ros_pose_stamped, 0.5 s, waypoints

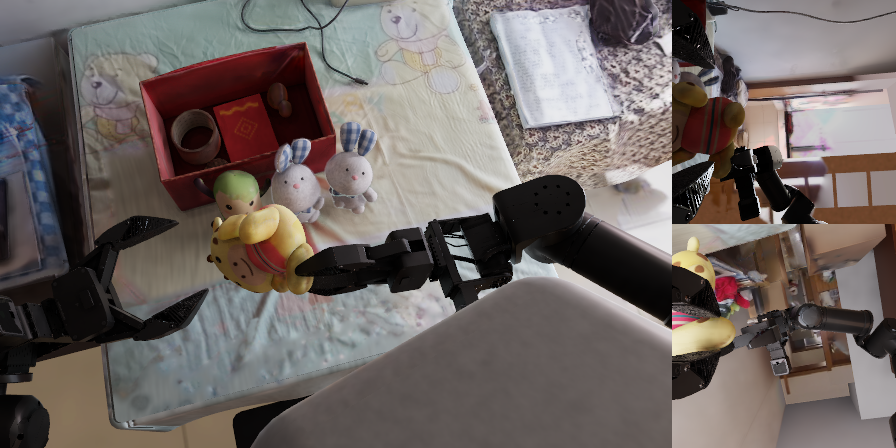R 303 42 215, 6 99 14, 20 -15 97, 31. L 354 162 255, 21 -98 6, -97 -22 -8, 88. Camera 150 38 868, 31 -8 -95, -25 -97 0
right_pose: {position: {x: 0.3031, y: 0.0419, z: 0.2154}, orientation: {x: -0.089, y: -0.649, z: -0.753, w: 0.058}}
right_gripper: {position: 0.0312}
left_pose: {position: {x: 0.3542, y: 0.1623, z: 0.2545}, orientation: {x: 0.515, y: -0.453, z: 0.586, w: 0.433}}
left_gripper: {position: 0.0883}

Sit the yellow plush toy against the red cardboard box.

right_pose: {position: {x: 0.3054, y: 0.0422, z: 0.2183}, orientation: {x: -0.084, y: -0.649, z: -0.754, w: 0.055}}
right_gripper: {position: 0.0000}
left_pose: {position: {x: 0.3546, y: 0.1395, z: 0.2525}, orientation: {x: 0.482, y: -0.439, z: 0.627, w: 0.427}}
left_gripper: {position: 0.0654}
